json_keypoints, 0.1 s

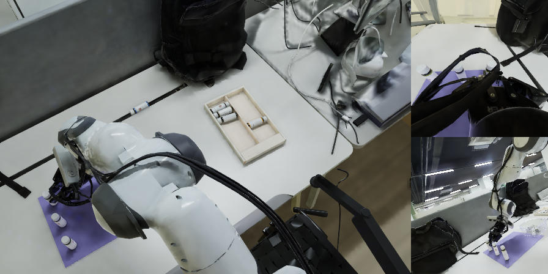R 657 249 50, 13 84 -53, 99 -15 1, 21. Camera 37 102 1117, 41 -30 -86, -59 -81 0
{"arm": {"points": [641.8, 148.8, 114.1, 636.8, 252.3, 50.1, 677.6, 246.2, 50.4]}}

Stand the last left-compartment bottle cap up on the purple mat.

{"arm": {"points": [639.0, 153.3, 108.1, 645.4, 255.8, 45.1, 665.6, 252.4, 45.0]}}
